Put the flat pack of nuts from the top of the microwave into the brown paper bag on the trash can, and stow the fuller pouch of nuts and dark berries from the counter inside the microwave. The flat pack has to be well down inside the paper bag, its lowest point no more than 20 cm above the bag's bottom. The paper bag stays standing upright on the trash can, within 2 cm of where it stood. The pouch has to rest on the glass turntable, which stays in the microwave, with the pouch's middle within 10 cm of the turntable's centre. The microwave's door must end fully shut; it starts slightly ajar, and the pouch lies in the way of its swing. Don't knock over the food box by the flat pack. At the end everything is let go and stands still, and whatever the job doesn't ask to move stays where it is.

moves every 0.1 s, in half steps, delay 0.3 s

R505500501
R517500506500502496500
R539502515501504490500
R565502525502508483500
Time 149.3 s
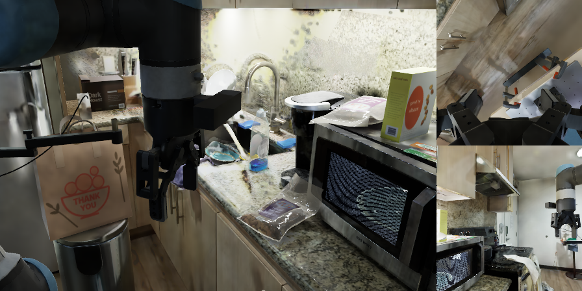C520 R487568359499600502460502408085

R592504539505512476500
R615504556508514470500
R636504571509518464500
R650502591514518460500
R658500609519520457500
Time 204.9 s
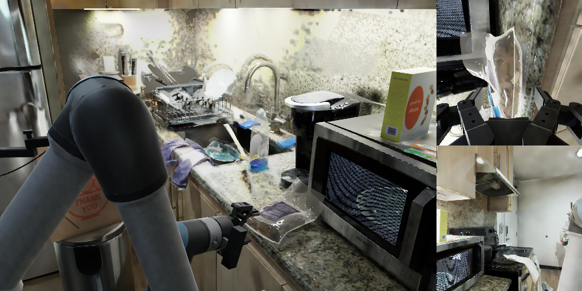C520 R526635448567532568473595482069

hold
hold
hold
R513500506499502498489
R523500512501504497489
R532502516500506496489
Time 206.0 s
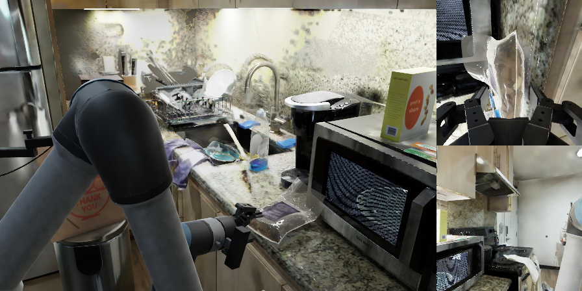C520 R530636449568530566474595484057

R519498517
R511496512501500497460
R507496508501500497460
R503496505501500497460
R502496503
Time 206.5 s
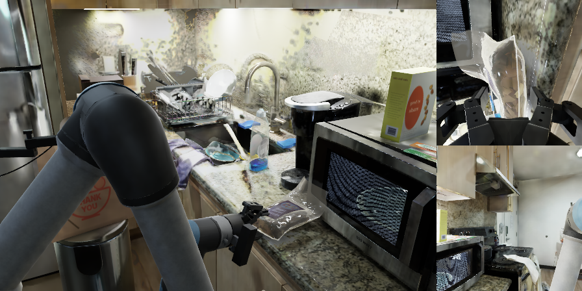C520 R534636452569530566474595484057

R502496503502500499460
R504494502502500499460
R503496501500500500460
R503496501
R503496501
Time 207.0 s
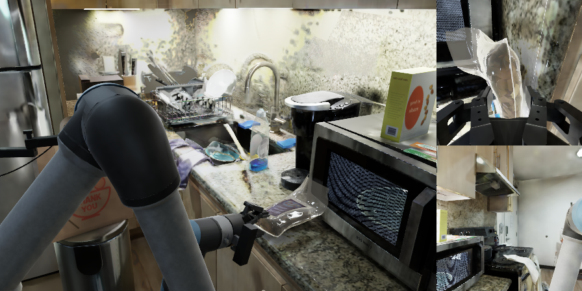C520 R534636453569530566474595484044

R502496499
R502496499
R494490494
R489486488
R484482484
R482482481
R482480481
R482482481
R485482481501502497460
R486482483501502497460
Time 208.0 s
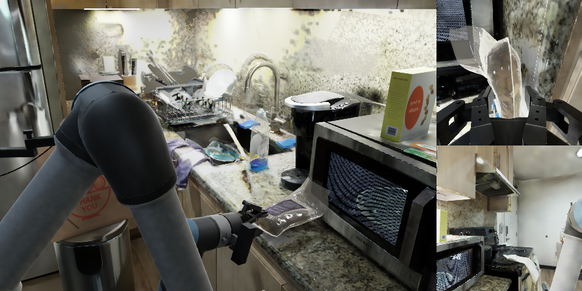C520 R533635451569530566474595484042

R487484485501500497460
R487484485
R488486486
R489486488
R490486490
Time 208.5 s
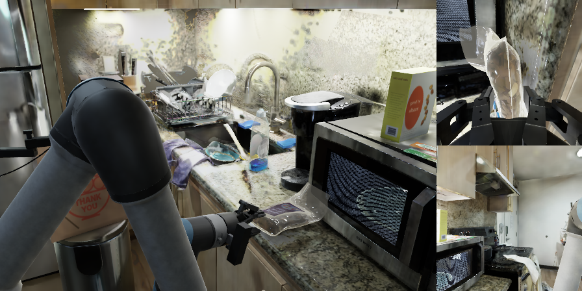C520 R531633449569529566474595484039

R490488490
R491488492
R491488492
R491488492
R493490492
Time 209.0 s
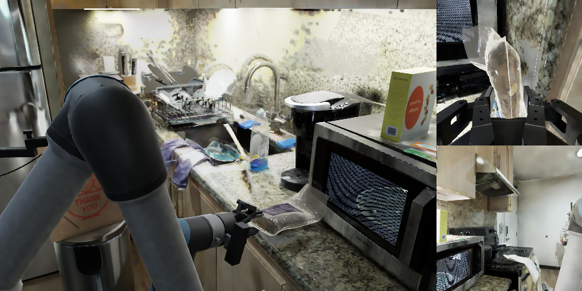C520 R529632448569529566475595484038

R493490492
R493490492
R492490493
R492490493
R492490493
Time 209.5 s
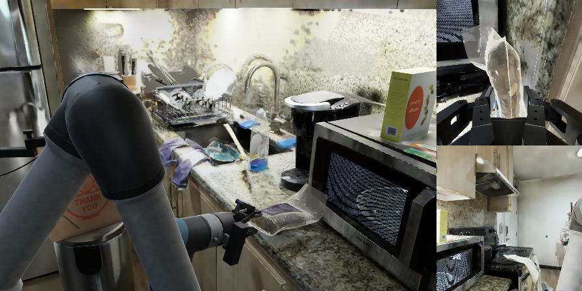C520 R528632447569529566475595484038

R492490493
R492490493
R494490494
R494490494
R495492496
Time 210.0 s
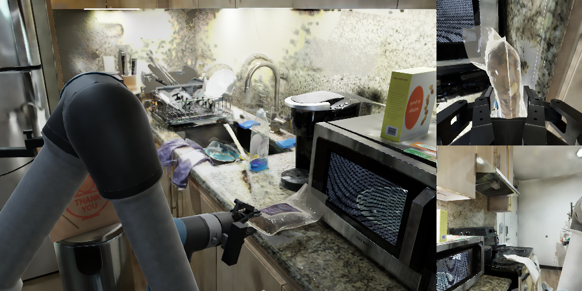C520 R528631446569529566475595484038

R496492498
R496494498
R496494498
R498494497
R499496498
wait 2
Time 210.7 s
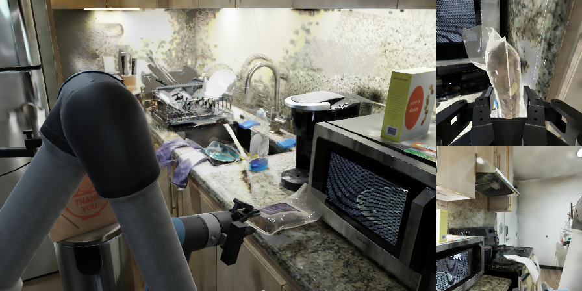C520 R527630446569529566475596484038

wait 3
R497504499504502507490
R494504497507502512490
R491506496511502515490
R488506495512502516490
R488508495512502516490
R488508495512502516490
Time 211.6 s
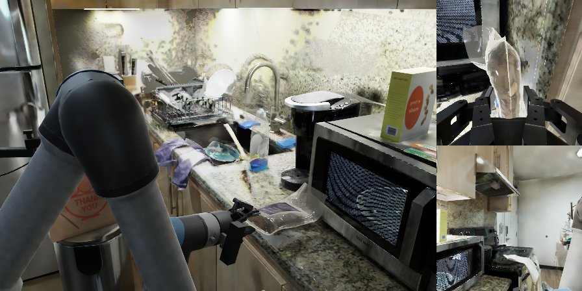C520 R527630445569529566473595486038

R488506495511502515490
R490506494511502515490
R491506496510502513490
R491506496509502511490
R494504497508502509490
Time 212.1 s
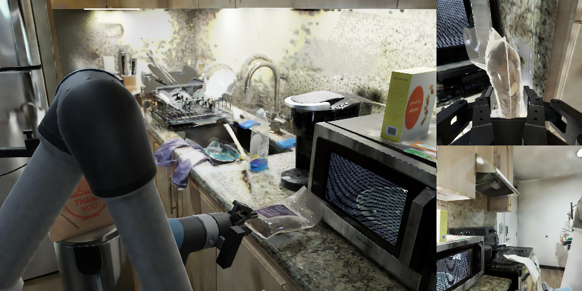C520 R525631445567531567466594492038

R494504497508502509490
R494504497506500510490
R494504497506500510490
R494504497506500510490
R492504498508502509490
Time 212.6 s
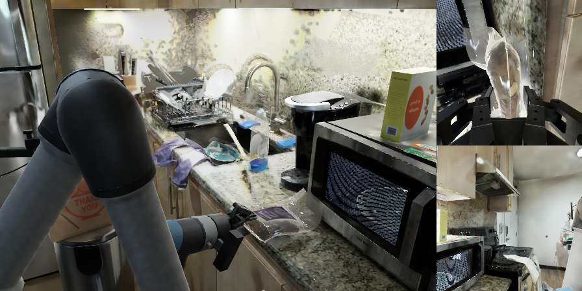C520 R524631444566531568461592496038

R492504498508502509490
R492504498508502509490
R494506497508502509490
R495504499505500509490
R496504498503500505490
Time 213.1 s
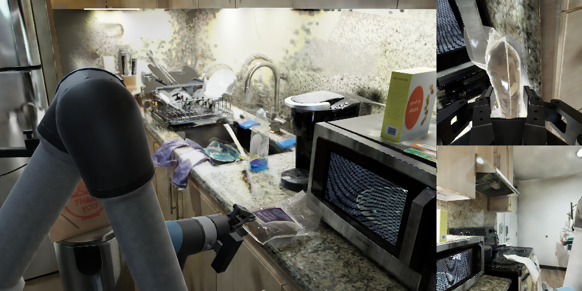C520 R523632444565532569456590499038

R497504499502500503532
R499502498501500502532
R500502500501500502532
R500502500501500502532
R500502500501500502527
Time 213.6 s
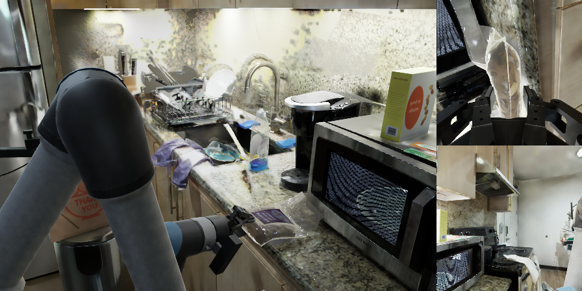C520 R522632443564532570454589502038

R500502500500500500511
hold
hold
hold
hold
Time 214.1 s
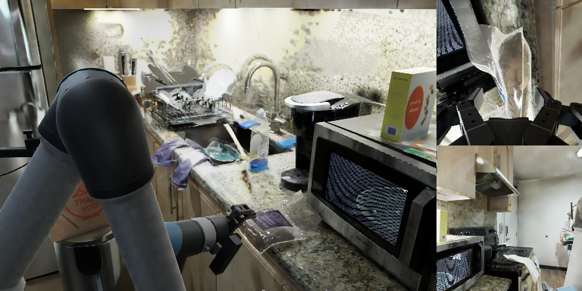C520 R522632443564532570453588502070

hold
hold
hold
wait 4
R502502503496504500500
R507506508493508500500
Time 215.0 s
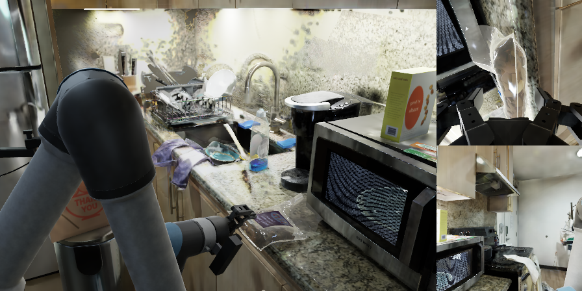C520 R522632443564532570453588502070

R509508508489510497500
R513508511486512496500
R513506511486512496500
R512504509488510495500
R511502507489508497500
R509500508491508496500
R509500508492508498500
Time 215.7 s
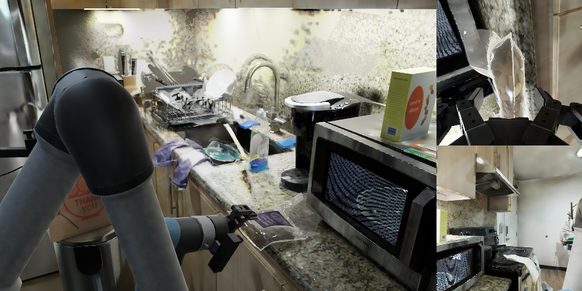C520 R523634444568536564454589499070

R509500508494508497500
R508500507494506497500
R508498507494506497500
R507500505494506497500
R507502505495506499500
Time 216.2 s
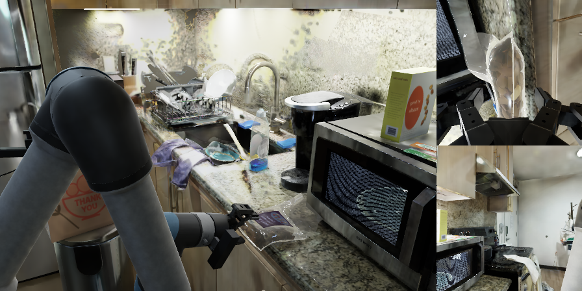C520 R525635445571538559455589497070

R507502505495506499500
R507502505495504499500
R506504506495504499500
R506504506495504499500
R506504506495504499500
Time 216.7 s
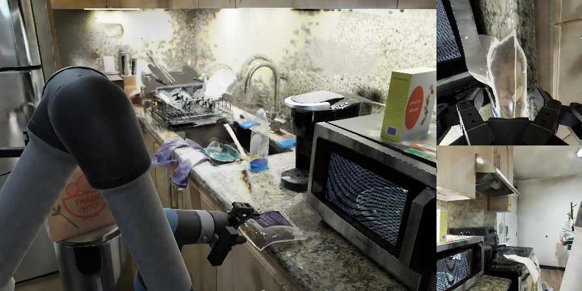C520 R526636446573539556456590495070

R506504506493506500500
R507504505493506500500
R505502504495504499500
R505500504
R504500502
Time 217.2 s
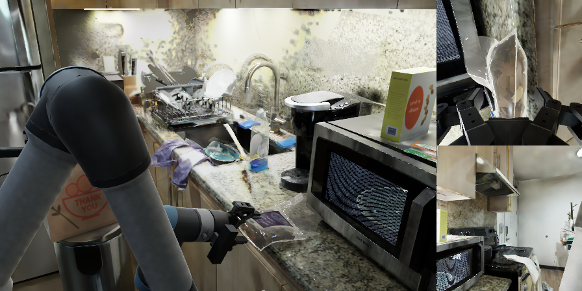C520 R526636447575540553456590494070

hold
hold
hold
hold
hold
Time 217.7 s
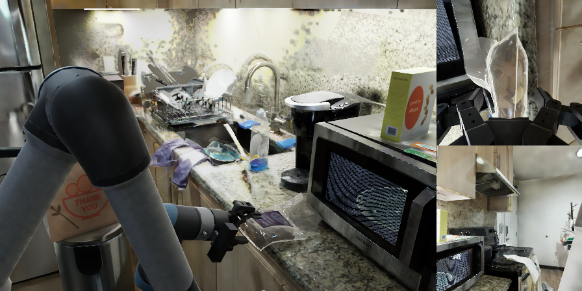C520 R527637447576541551457590493070

hold
R498500501500500500460
R500500500500500500460
R500500500500500500460
hold
R500500500500500500460
R500500500500500500460
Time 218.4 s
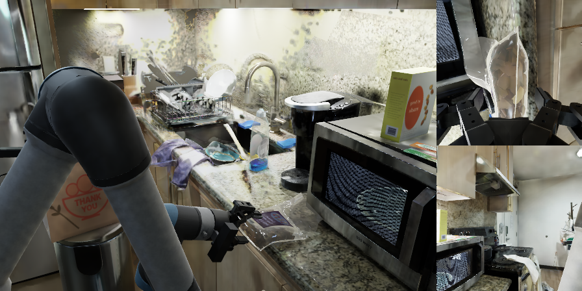C520 R527637447576541551457590493063

R500498500500500500460
R500498500500500500460
hold
hold
hold
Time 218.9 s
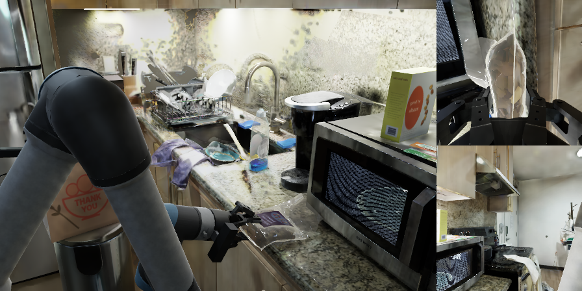C520 R527637447576541551457590492042

hold
R494488497
R489478493
R484468488
R480462486
R478458485
R477456484
R479458484
R484470488
R490480490
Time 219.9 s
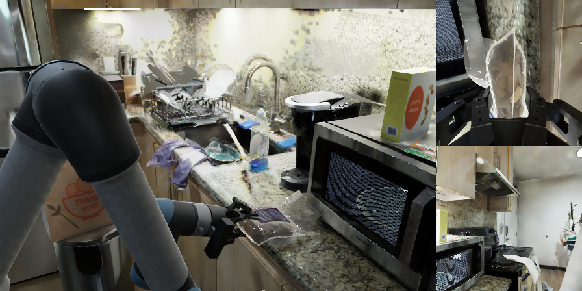C520 R525633446576541551457590492042

R494488494
R497492495
R498496497
R499496498
hold
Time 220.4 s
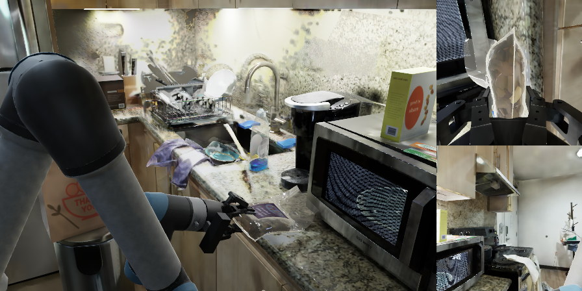C520 R523629444576541551457590492042

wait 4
R501490497
R500478496
R498466492
R498458492
R497454490
R497454490
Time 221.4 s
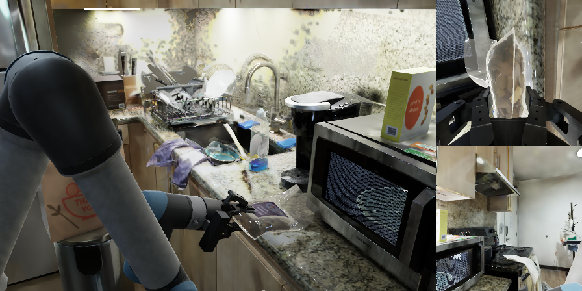C520 R522627444576541551457590492042

R497454490
R497452490
R498464492
R499464494
R500462496
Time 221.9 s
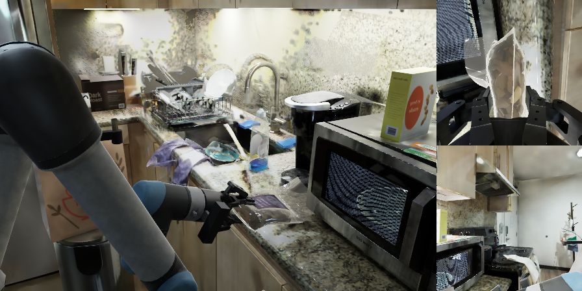C520 R522620442576541551457590493042

R502460496
R502456496
R502452496
R503450498
R505448497
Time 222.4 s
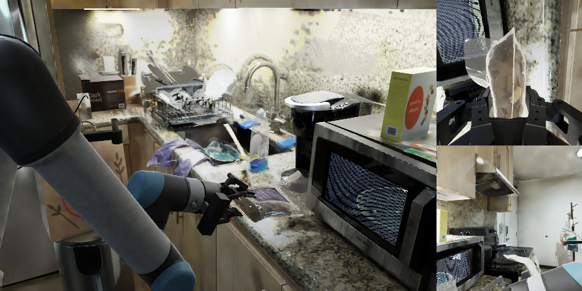C520 R522614441576541551457590492042

R505448497
R503458498
R504458500
R504458500
R506454499
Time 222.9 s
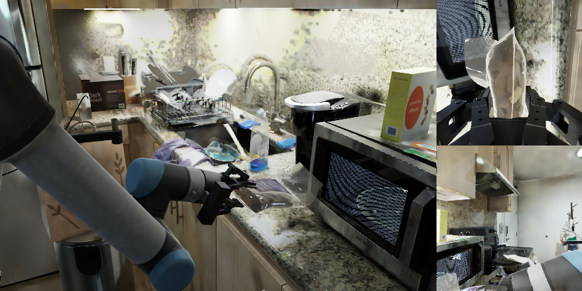C520 R522607441576541551457590492042

R506450499
R506448499
R506448499
R506446499
R506446499
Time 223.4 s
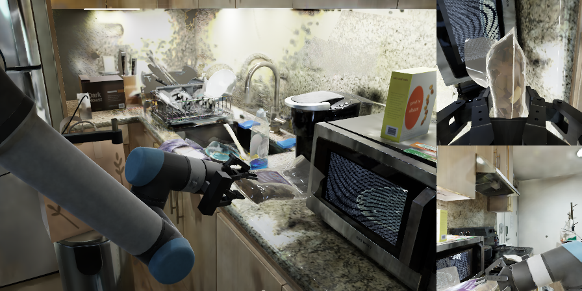C520 R522601440576541551457590492042

R504458500
R504458500
R506458499
R506454499
R506450499
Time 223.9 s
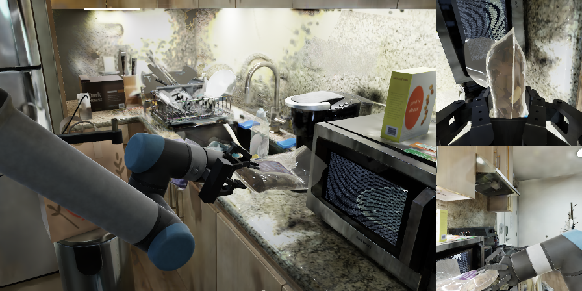C520 R523594440576541551457590492042

R506448499
R506446499
R506446499
R506446499
R506458499
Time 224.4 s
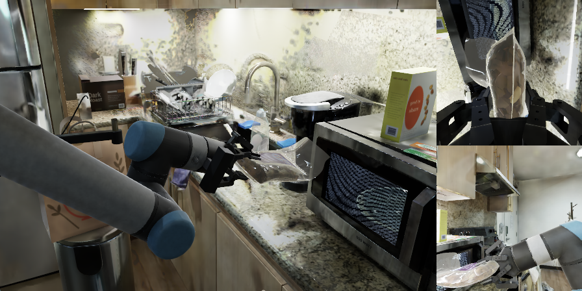C520 R524588439576541551457590492042

R506458499
R506456499
R506452499
R506448499
R506446499500502500490
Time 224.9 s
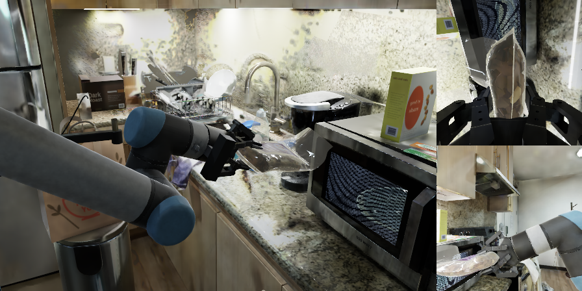C520 R524581439576541551457590492042

R506446499
R506446499
R506446499
R504458500
R508458502
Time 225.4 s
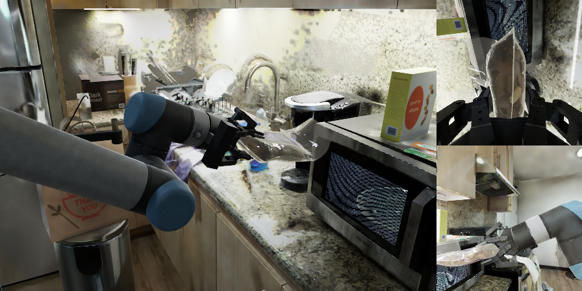C520 R525575438576541550456590492042

R514458504
R517456506
R521454509
R523452508
R524450509
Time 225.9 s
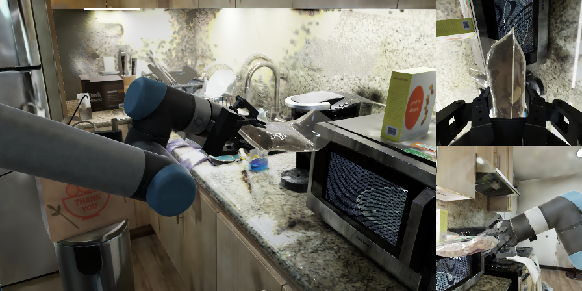C520 R526568438576541550456590492042

R524450509
R523454508
R528462512
R532470516
R538478522
